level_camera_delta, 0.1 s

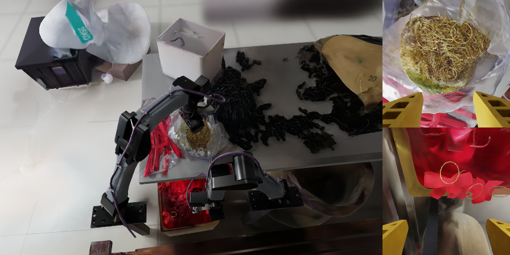R 93 1068 226, 7 100 7, -17 -6 98, 83. L -7 792 497, 6 100 2, 51 -1 -86, 52. Camera 915, -1 85 52, 100 1 0

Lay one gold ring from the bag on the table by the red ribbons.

R481514503501498508499 L499515498497508508499
